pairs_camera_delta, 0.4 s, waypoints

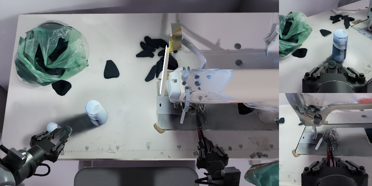R 197 146 1053, -12 -49 86, 99 -7 10, 18. L -220 115 1015, 42 -38 82, 83 52 -18, 22. Camera 1091, 0 -32 -95

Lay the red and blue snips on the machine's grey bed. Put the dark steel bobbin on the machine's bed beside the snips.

R: position x=+101 y=-47 z=+33 rotation rx=+0.1 ry=+2.7 rz=-1.8 grip=-18 | L: position x=+125 y=+21 z=+5 rotation rx=-0.7 ry=+1.6 rz=+6.0 grip=-22
